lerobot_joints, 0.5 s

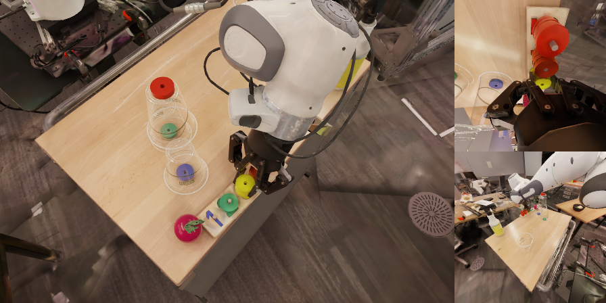R joints 17 67 -32 -53 7 115 93, 784 -79 37, -2 -39 -92, 100 -5 0, 37. Camera 897 -267 601, -30 34 -89, 74 67 1
{"j1.pos": 16.6, "j2.pos": 66.8, "j3.pos": -31.7, "j4.pos": -52.7, "j5.pos": 7.0, "j6.pos": 115.5, "j7.pos": 93.3, "grip.pos": 43}

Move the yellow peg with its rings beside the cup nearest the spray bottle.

{"j1.pos": 15.2, "j2.pos": 57.3, "j3.pos": -30.8, "j4.pos": -59.1, "j5.pos": 9.5, "j6.pos": 114.3, "j7.pos": 89.2, "grip.pos": 29}
